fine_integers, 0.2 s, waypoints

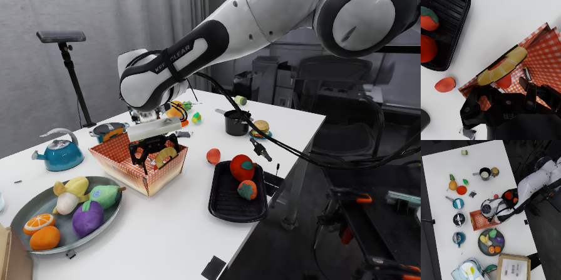R 723 -139 40, -11 8 -99, 87 49 -6, 79. Camera 487 398 459, 12 -86 -49, -99 -13 -2
72268,-13852,4041,-15159,-25913,-245,7886

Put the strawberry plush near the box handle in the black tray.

72620,-13768,3648,-15226,-25902,-210,7837
